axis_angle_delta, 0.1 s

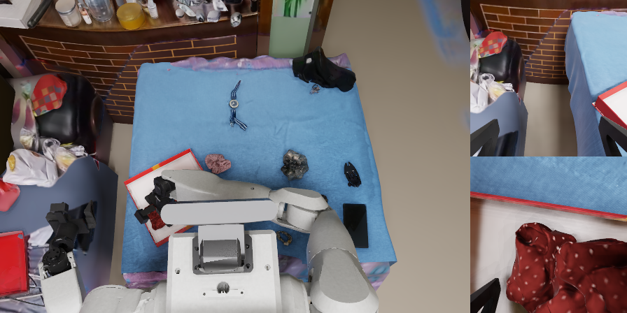R 374 230 28, -19 24 -95, 80 61 -1, 89. L 382 482 160, 93 0 -37, 0 -100 0, 89. Camera -35 -30 1343, 43 0 -90, -5 -100 -2

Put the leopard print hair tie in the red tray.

right position: 0.1 0.1 2.0; rotation: 0.86 -0.49 0.11 0.5; gripper: 9.0
left position: 0.0 0.0 0.0; rotation: -0.98 0.07 -0.16 0.1
